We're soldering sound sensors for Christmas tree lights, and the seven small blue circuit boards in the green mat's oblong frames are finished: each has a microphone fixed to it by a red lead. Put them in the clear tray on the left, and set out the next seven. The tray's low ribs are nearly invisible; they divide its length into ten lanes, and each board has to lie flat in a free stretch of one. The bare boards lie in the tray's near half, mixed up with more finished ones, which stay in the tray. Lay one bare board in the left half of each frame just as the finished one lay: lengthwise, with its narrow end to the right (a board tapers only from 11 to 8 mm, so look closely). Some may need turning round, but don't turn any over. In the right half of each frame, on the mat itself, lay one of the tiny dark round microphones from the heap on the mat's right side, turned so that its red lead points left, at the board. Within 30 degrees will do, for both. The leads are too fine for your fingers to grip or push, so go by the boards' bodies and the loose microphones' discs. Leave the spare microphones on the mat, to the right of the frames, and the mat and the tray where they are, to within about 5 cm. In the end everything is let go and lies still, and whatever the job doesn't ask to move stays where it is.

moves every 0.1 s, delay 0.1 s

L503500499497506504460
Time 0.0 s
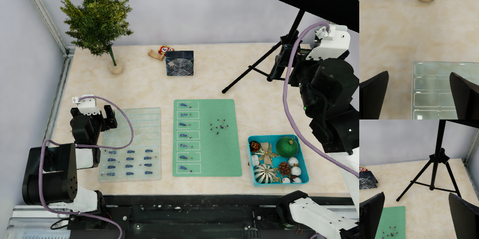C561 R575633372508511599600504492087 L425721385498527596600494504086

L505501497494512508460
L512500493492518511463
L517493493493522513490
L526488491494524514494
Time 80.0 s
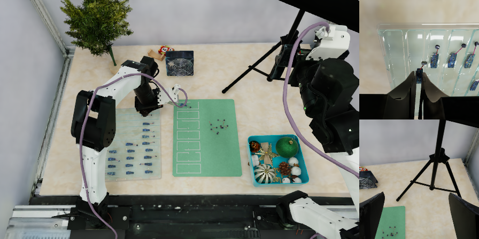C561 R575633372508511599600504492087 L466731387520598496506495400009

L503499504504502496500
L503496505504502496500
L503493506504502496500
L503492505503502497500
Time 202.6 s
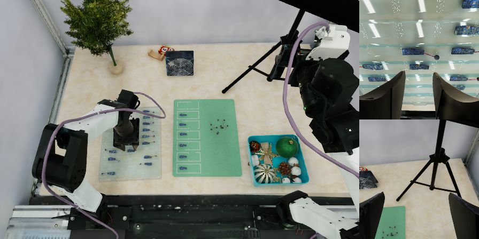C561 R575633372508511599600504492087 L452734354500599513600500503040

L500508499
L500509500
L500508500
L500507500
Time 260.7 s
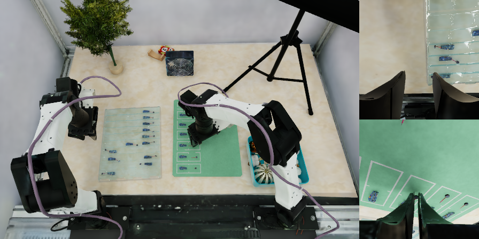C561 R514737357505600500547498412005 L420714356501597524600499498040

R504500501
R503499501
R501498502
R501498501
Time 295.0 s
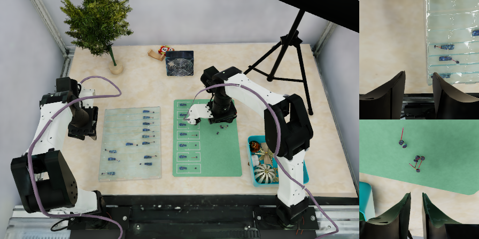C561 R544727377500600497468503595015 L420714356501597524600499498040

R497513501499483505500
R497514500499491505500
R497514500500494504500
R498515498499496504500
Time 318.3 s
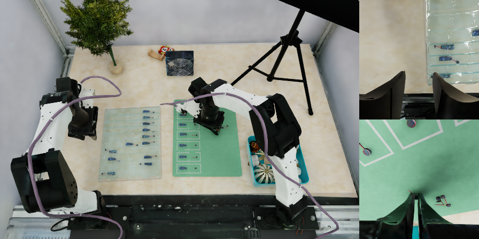C561 R533738370497600501544500590005 L420714356501597524600499498040

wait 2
R499493500
R498488501
R498481501
R498474501
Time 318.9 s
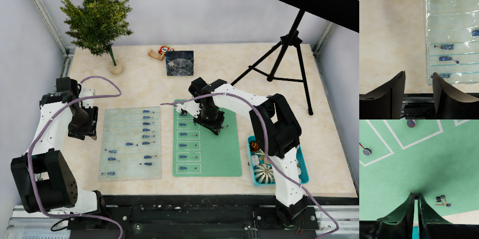C561 R533738370497600502544500590005 L420714356501597524600499498040

R492466508502501504496
R486461516505502506496
R476464527506502508496
R470470534506502508496
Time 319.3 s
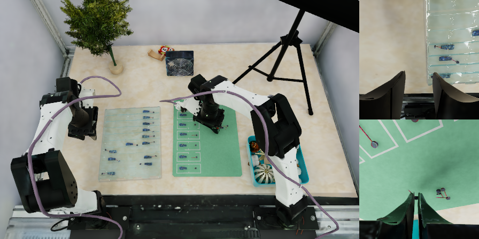C561 R532734371496600501544501590005 L420714356501597524600499498040

R467479536505503507496
R468494534502503505496
R469502530499503504496
R470501529499503504496
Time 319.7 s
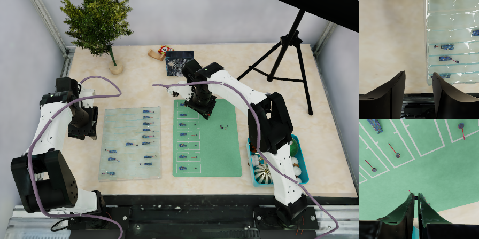C561 R522728383488599508545498590005 L420714356501597524600499498040

R478497520500502503496
R483493513501502504496
R486491509501503505496
R487497509501503505496
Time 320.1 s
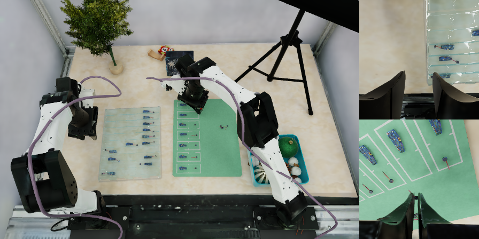C561 R516730389485599508545500589005 L420714356501597524600499498040

R490505509501502504496
R494512505
R495514505
R496515505
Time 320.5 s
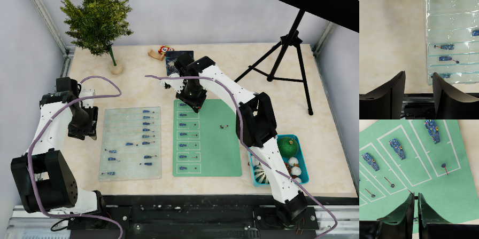C561 R514730391483598508546501589005 L420714356501597524600499498040

R497511504
R496510506
R496510505
R497509505
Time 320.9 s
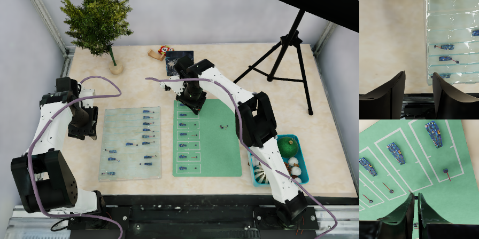C561 R514733390483598508546501589005 L420714356501597524600499498040

R497509504
R497507504
R497507504
R497506504
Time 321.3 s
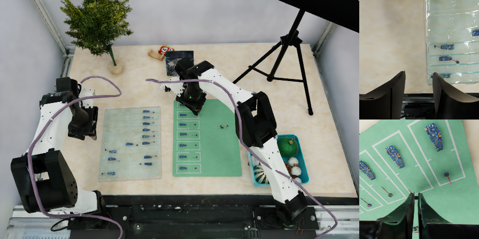C561 R514735391482598509546501589005 L420714356501597524600499498040

R498505504
R498504504
R498504504
R498504503
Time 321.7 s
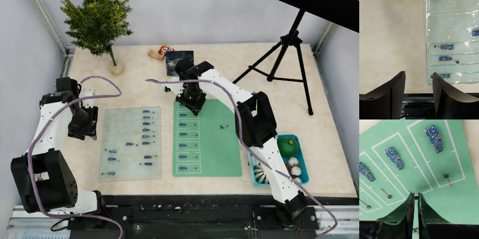C561 R513735391482598509546500589005 L420714356501597524600499498040

R498504503
R498503503
R499502503
R499500503
R499497503
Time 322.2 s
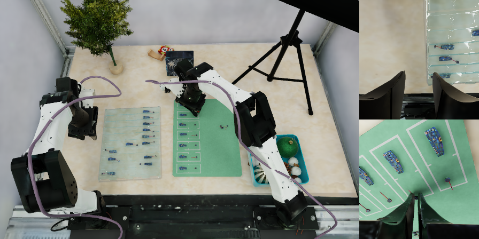C561 R513737391482598508547501588005 L420714356501597524600499498040

R499495504
R499495503
R498495503
R498495503
R499495503502500501514
R500497501501500500510
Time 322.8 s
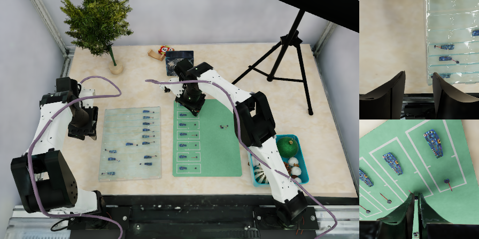C561 R513737391482598509547501588005 L420714356501597524600499498040

R500498500501500500508
hold
hold
hold
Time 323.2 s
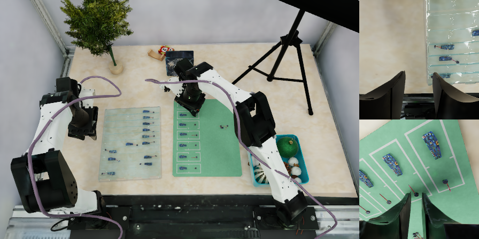C561 R513737392481598509547500588014 L420714356501597524600499498040

R501493500
R501487500
R501480500
R501473500
R512470496
R525470490500500500500
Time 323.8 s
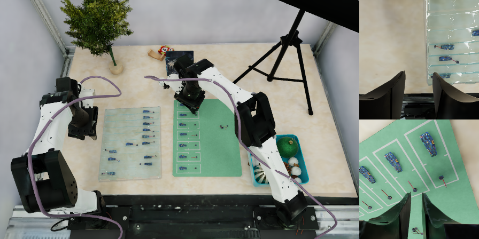C561 R512732393480597511547500588014 L420714356501597524600499498040

R538474484
R546473482
R545475488503499502500
R530483493503497503500
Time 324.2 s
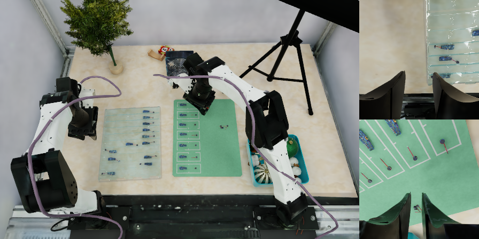C561 R523726387482598509550501587014 L420714356501597524600499498040

R527486493502496502500
R525487492502495502500
R528487488501495501500
R526485488501495502500
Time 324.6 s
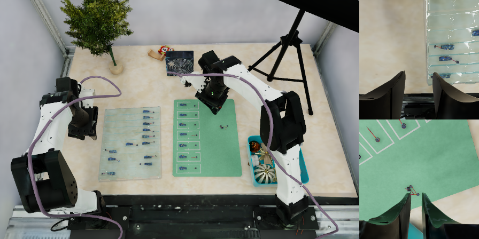C561 R532723385482598510551501586014 L420714356501597524600499498040

R522484493502496502500
R517488493501496502500
R513493492501495501500
R511495492500495501500
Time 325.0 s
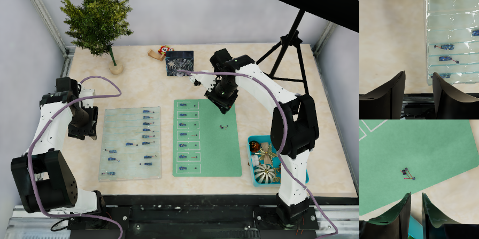C561 R539718383480597511551500586014 L420714356501597524600499498040

R510495493500496501500
R509493494500496501500
R510494493500497501500
R510494492500496501500
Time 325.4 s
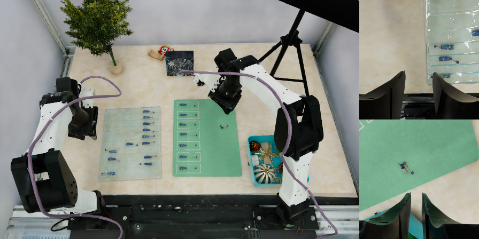C561 R542718383480597512550500587014 L420714356501597524600499498040

R508495492500496501500
R505496494500496501500
R503497494500496501500
R502499494499497500500
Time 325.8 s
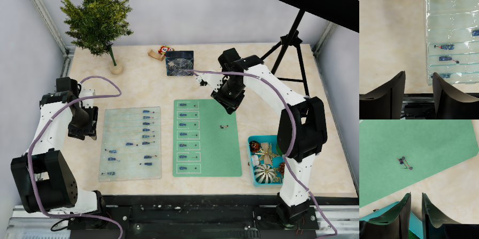C561 R544716382479597512550500587014 L420714356501597524600499498040

R502499495499497500500
R502498496500497500500
R502498495
R502498496
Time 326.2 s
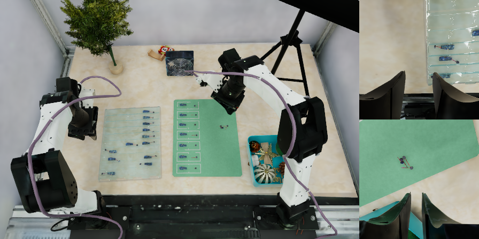C561 R544717382479597511548500587014 L420714356501597524600499498040

R501499498
hold
hold
hold
